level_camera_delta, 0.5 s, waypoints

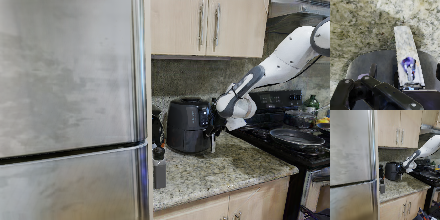R 273 371 932, -24 91 32, -80 0 -60, 88. Camera 497, 0 22 98, 100 0 0

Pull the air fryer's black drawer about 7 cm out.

R500500500500500500457
